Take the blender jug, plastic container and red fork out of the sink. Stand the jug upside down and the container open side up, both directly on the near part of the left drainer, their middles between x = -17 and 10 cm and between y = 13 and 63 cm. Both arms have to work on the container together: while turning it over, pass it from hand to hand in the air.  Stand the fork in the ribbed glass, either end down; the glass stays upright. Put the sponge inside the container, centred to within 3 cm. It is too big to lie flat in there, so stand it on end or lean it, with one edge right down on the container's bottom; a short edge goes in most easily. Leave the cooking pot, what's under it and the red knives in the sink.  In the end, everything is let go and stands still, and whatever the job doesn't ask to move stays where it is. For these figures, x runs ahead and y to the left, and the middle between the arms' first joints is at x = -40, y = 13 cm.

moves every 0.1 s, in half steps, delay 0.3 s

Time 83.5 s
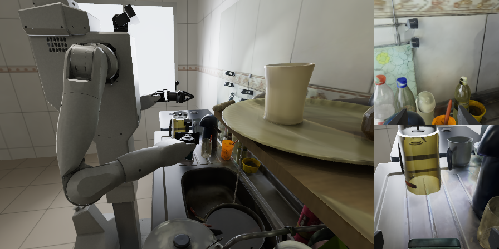C520 R499601496498520598600503502089e416593374 L508553540599500483483501401043e354595556

hold
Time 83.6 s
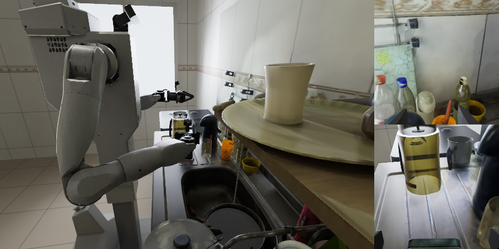C520 R499601496498520598600503502089e416593374 L508553540599500483483501401043e354595556

done
